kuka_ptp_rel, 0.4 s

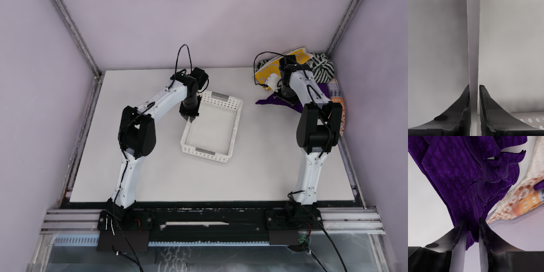R joints 1 121 105 -57 14 -52, 457 -368 109, 28 -24 -93, 73 -57 37, 9. L joints -31 132 119 -65 -8 -17, 404 77 82, 24 0 -97, -22 -97 -6, 6. Camera -182 -7 953, 50 2 -87, 0 -100 -3

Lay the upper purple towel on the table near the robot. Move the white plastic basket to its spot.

R: PTP_REL {A1 1.33, A2 -13.25, A3 -17.48, A4 5.57, A5 -0.19, A6 -2.04}
R: GRIP(0.0)
L: PTP_REL {A1 -0.29, A2 1.36, A3 -1.96, A4 3.74, A5 0.18, A6 -0.27}
L: GRIP(0.0)
